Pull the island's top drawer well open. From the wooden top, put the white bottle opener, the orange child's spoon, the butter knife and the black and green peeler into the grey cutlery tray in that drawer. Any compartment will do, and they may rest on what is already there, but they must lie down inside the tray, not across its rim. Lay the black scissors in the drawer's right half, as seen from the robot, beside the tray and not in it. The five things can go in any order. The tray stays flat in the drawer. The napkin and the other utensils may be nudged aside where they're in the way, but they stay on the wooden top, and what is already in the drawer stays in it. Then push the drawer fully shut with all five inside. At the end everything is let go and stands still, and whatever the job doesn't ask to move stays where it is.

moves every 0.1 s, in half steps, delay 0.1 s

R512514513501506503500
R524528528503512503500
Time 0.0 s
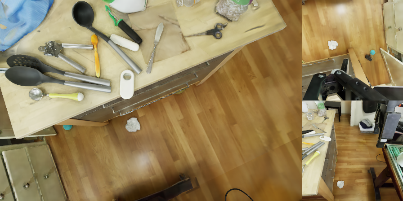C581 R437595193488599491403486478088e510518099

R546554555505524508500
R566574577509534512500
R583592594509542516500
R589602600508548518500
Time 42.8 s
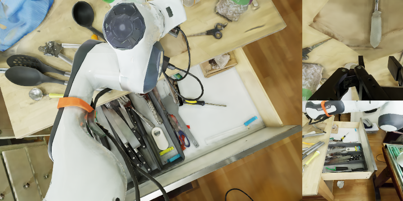C581 R508637338523581554408500538044e481575186

R494494506
R499494502
R503494499
R503498497
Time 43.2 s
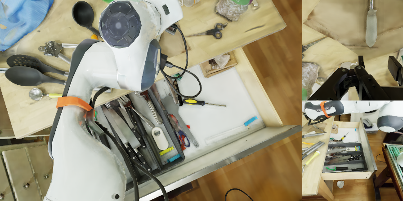C581 R507637340522581555407500538044e482577187

hold
R499500496
R499500496
R499500496
R499500496
R499500496
R499500496
R499500496
R499500496
R499500496
R499500496
R497498497
R497498497
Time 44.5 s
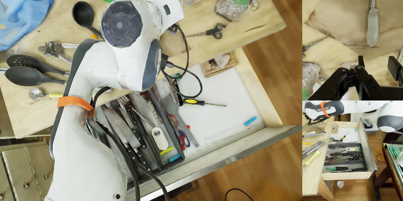C581 R507637339523581554407500538044e482576187

R499496497
R499496497
hold
hold
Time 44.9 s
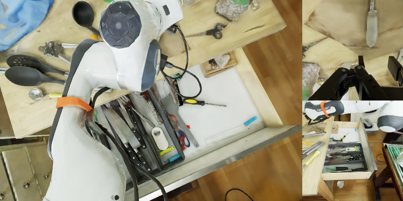C581 R507637339522581554407500538044e481576187

hold
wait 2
R502518507
R503532514
R505550517
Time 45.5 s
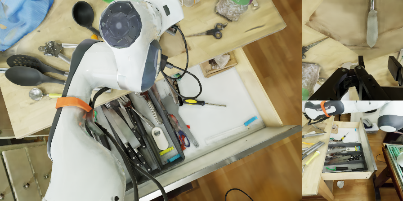C581 R507637339523581554408500538044e481576187

R505564521
R504566523
R503562527
R502550529506498502500
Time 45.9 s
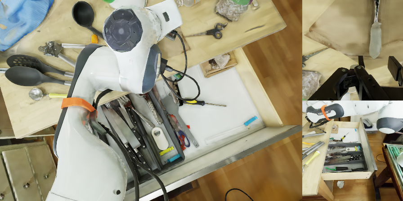C581 R508645338523582552408502539044e481579187

R500542530506498502500
R498532529506498502500
R498526529508498503500
R499518527508498503500
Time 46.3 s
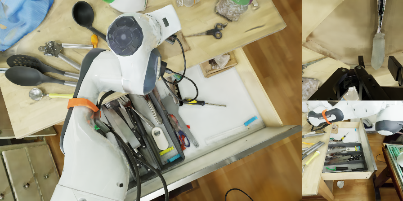C581 R508650338524582551408502539044e482582188

R497514526508498503500
R497510525506498502500
R497510525506498502500
R497510525506498502500
R499510525506498502500
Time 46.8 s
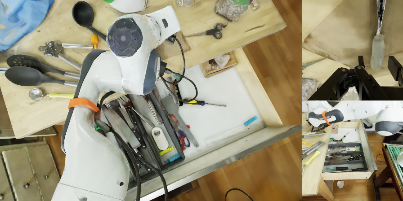C581 R508651338524582552408502539044e482583189

R498508523506498502500
R493502521506498502500
R488494517506496502460
R485490512504498501460
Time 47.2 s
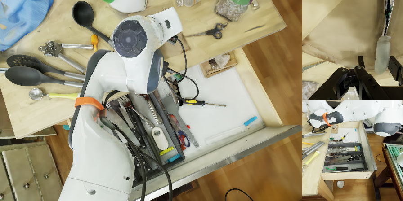C581 R509653341523581553408501538042e484585190

R488490504501498503460
R494494500499498502469
R501498496498500499478
R504500495498500499478
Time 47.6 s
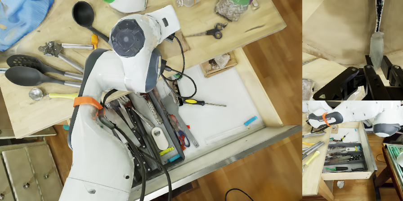C581 R507652342522581555407500538022e484586190

R504502495498500499478
R502502494
R502502494
R502502494
R502502494
R502502494
R502500494
R499500496
R499498496
R498498495
R498498495
R497498497
R498476495
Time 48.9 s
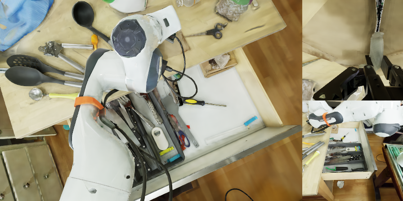C581 R508652342522581555407500538022e484585190

R498454495
R495436479497498501490
R492426463498496499490
R484440422496484501490
R476460385496472501490
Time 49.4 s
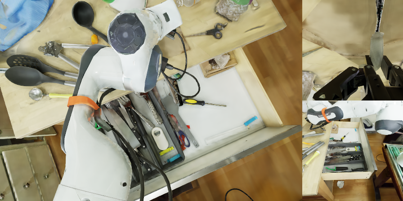C581 R507643340521581555406501534022e482577186

R468478348495460502490
R461492320492454504490
R461500297490450503490
R468506282490450503490
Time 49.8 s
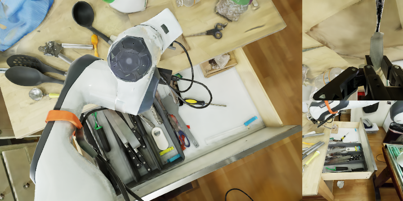C581 R500639323509581557401502512022e479557176

R474502278490448503490e588326370
R474490284494448504490e603344369
R468482299496450505490
R470482313501452504490
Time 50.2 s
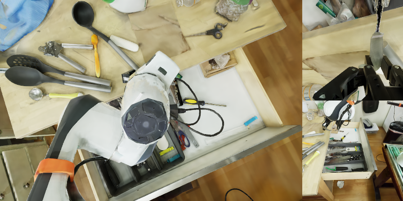C581 R492644293492585551401501484022e486537161

R462510340501462503490
R458542364504472499490
R452578404505486498490
R449606435504496495490
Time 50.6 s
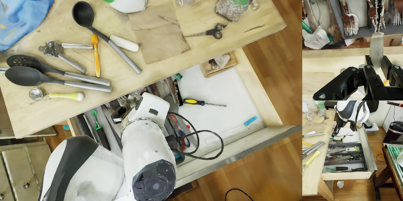C581 R480649269479585548407497463022e493528151

R450624463504504495490
R461624486504508495490
R480602508504510495490
R483610524504512495490
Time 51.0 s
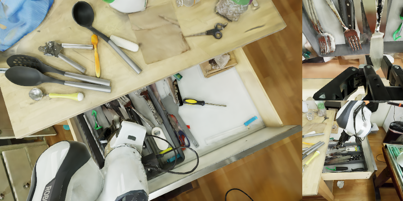C581 R467665257477585547408497460022e488532155

R483622530504512495490
R489626536503512492490
R496624541503510492490
R509604546503508492490
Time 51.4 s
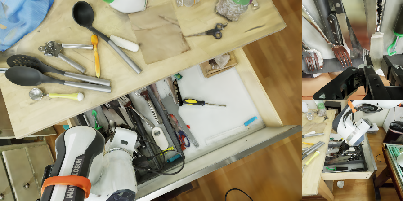C581 R461681255477585547408496461022e480540162

R520584550505510493490
R528564551505510493490
R531548550505510493490
R528536546504510495490
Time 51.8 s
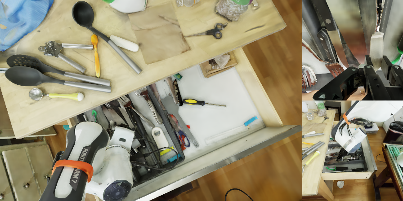C581 R460692256478586547408498461022e473548167

R527528542506510496490
R527520537506508496490
R528514536504508495490
R528510534503508497490
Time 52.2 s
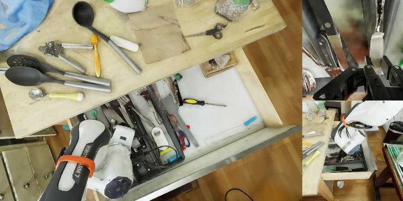C581 R460695257478585547408498461022e471551168

R528506534503508497490
R528506534503510497490
R529506532503510497490
R526508529501508496490
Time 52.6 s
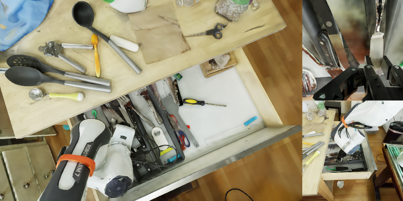C581 R462695259479585549407499462022e471552168

R517508517501506498490
R508506507
R504504501
hold
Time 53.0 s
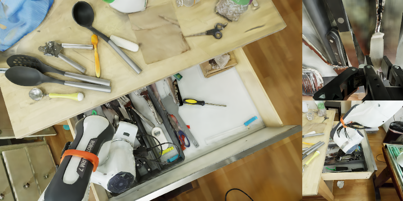C581 R464696262481585550407500464022e470553170

hold
hold
hold
hold
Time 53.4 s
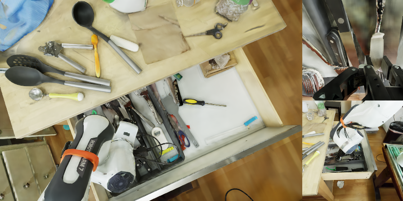C581 R464696262481585550406500465022e470554170

hold
hold
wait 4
R498498499500500500514
R498496499500500500511
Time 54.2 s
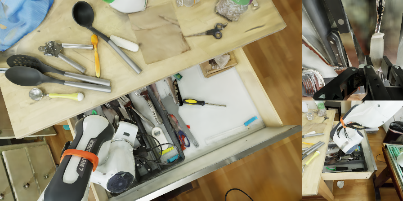C581 R464696261481585549406500465022e470554170

R498496499500500500511
R500494500
R503476491
R509460480
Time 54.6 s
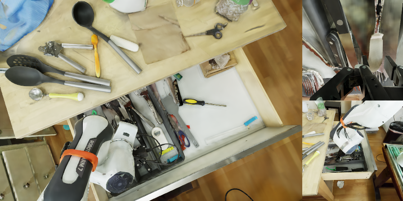C581 R464696261482585549406500465033e471553169

R513422464
R517390449
R514356456496500501500
R510352465491500501500
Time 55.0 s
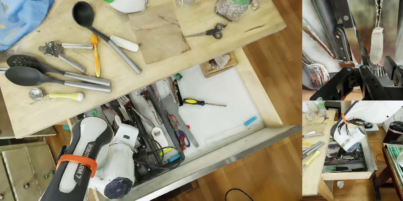C581 R466686258485586549406502467033e475546166

R502366482495500502500
R510392495499502504500
R515418495497502503500
R508444484492502504500e514454439
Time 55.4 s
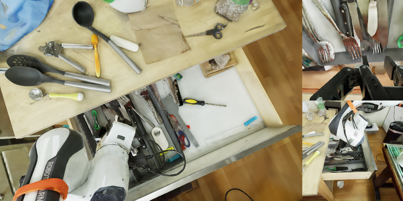C581 R467667261485586549405502468033e484536159

R502440484489502502500e495454426
R492440474484502503500
R486416484482504502500
R492434480482504504500
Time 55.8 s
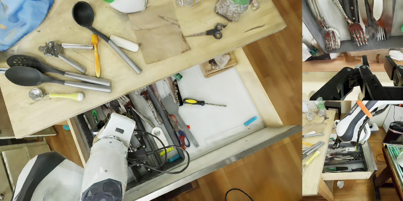C581 R466657266487587548405503469033e484531152

R496416494480506503500
R492424527476508502500
R486424563473510499500
R471446602474510497500
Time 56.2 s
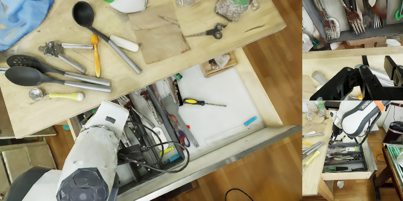C581 R464643271487589543404499473033e483529147

R465472632475512493500
R462504646476510489500
R466528653478510486500
R474542637480510484500
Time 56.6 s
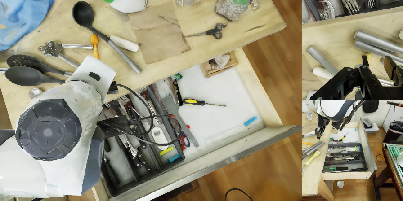C581 R457633289488593536403496477033e477536154

R477542617483508488500
R482538591484506490500e483604594
R487528572485504495500
R493520555487504495500
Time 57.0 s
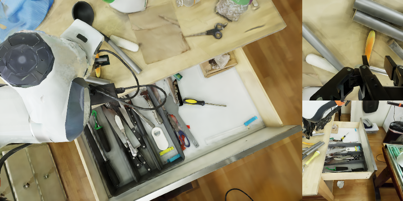C581 R452637304492594533402499480033e472549167

R501514545487504495500
R504514531488502493500
R503516522488502493500
R505518510489502494500
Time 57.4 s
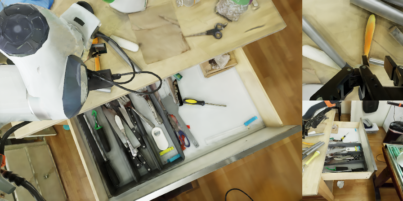C581 R451636310492595531402498481033e472556173

R508520503489502494500
R512520496491502495500
R513518492491500495500
R514516490491500495500
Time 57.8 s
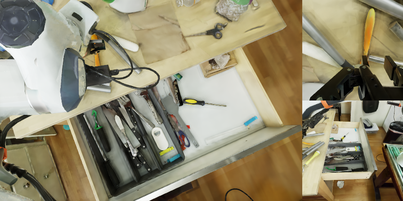C581 R450637312493595531402498482033e472559174

R514516490491500495500
R512514491491502495500
R506510494495502496500
R503506499
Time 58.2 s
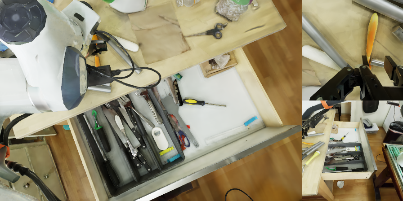C581 R452639311495596527402500482033e473559175

hold
hold
hold
hold
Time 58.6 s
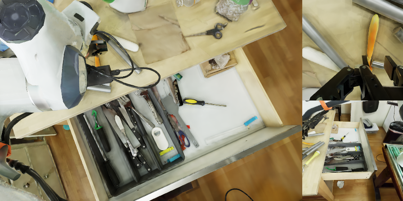C581 R452639311495596527402500482033e473560176

hold
R499516502500502500500
R497532508500506500500
R497548509500508500500
R493558512500508500500
R493558512
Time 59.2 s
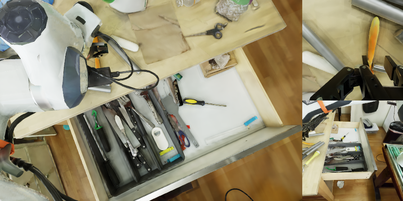C581 R452644310497597526401501485033e472562177

R495552515
R495542515505502504500
R495534515505500504500
R493524514507500505500
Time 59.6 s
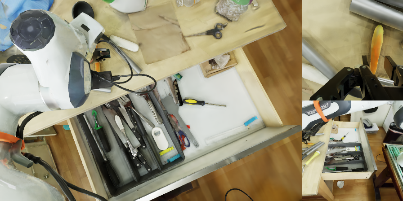C581 R452652311498597524401502487033e471566178

R491516514507500505500
R491508512507500505500
R492504510504500506500
R492502510504500506500
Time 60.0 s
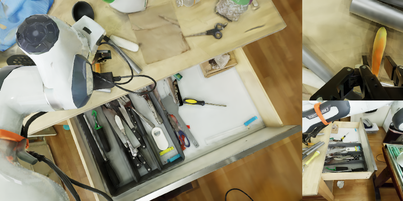C581 R452654311499597525401502487033e471567179

R492500510504500506500
R492500510504500506500
R490502509504500506500
R493502508
R496502505
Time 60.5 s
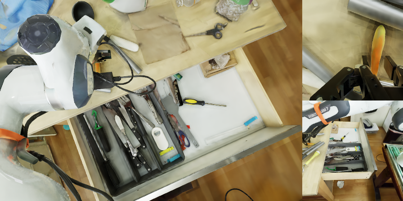C581 R451654312497596526401500488033e471567179

R499502504502498501468
R500502500503498499467
R500500500501498498471
R501500498500498500481
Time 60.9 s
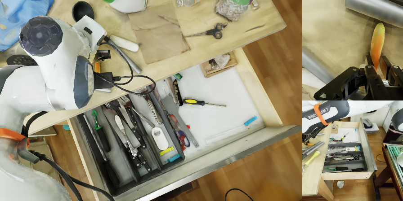C581 R451654313496596527401500487014e471568179

R501500496500498500487
R501500496500498500487
R501500496500500500487
hold
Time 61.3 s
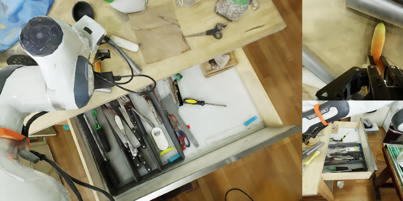C581 R451654313496596527401500486014e471568179

R501500496
R501500496
R501500496
R501500496
R501500496
R500500494
R500500494
R502486488
R503474480
R508456448
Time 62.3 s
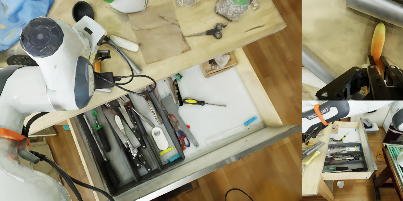C581 R451654312496596528401500487014e471565177

R510438419
R526428388498494499490
R541426364498490499490
R573440346496482499490
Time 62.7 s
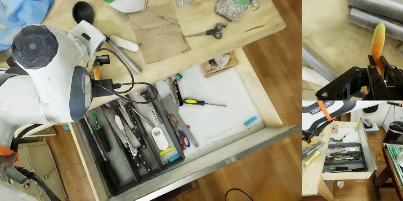C581 R453647303496596528401500486014e471554170

R598454336496476499490
R613468330496472501490
R617472330497468501490
R616472332499466502490
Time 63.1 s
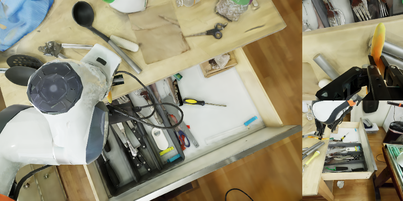C581 R468643282494596526403501474014e479537156

R611470336501466503490
R604490348501468504490
R599508361502470505490
R592550393503478503490
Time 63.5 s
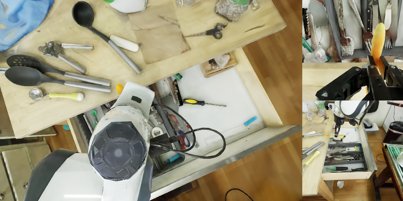C581 R486644260490597523408500460014e492525144

R587584423504484501490
R580616457504492501490
R576636483504496499490
R571650504504498495490e463562614
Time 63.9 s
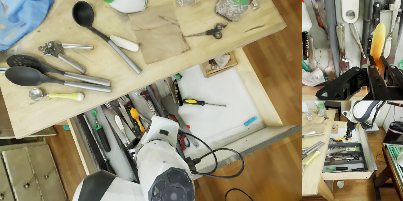C581 R497660246484596523411496454014e496525144

R569660516503500492490e471578632
R552648525502500494490
R536630536
R518600549
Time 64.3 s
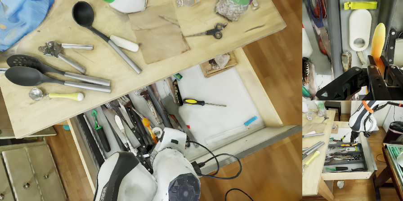C581 R505682240487597522411498454014e493532157

R509576557506500500490
R505556557506500500490
R504544555506500500490
R505532551506500500490
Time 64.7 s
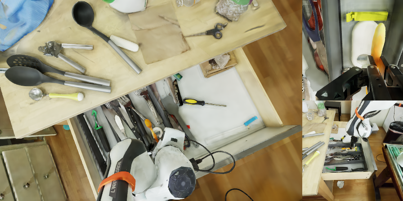C581 R506693241487597521412499453014e492539166

R504524548506502500490
R504514546506502500490
R504508546508502501490
R504502546508502503490
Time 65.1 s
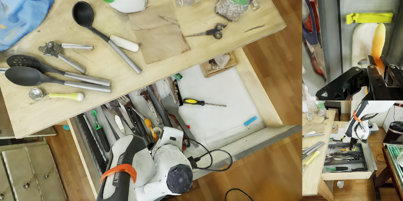C581 R506696242488597521412499453014e492542169

R505500544506502502490
R508500543506502502490
R506500543
R503502537
